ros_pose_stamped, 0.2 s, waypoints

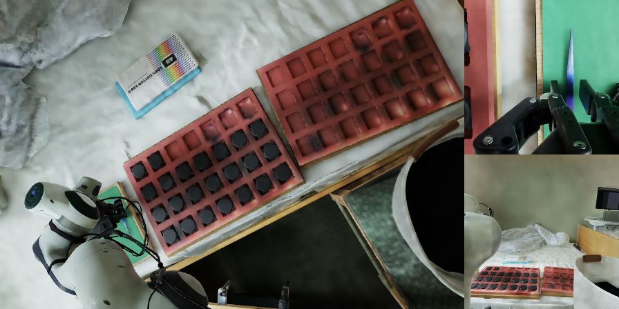R 595 -346 38, -15 24 -96, 87 50 -1, 27. Camera -6 -457 1137, 20 -8 -98, -98 -2 -20
pose: {position: {x: 0.5948, y: -0.3463, z: 0.0382}, orientation: {x: -0.498, y: -0.856, z: -0.065, w: 0.126}}
gripper: {position: 0.0271}

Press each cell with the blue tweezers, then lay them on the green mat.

pose: {position: {x: 0.6000, y: -0.3477, z: 0.0283}, orientation: {x: -0.499, y: -0.857, z: -0.065, w: 0.116}}
gripper: {position: 0.0270}
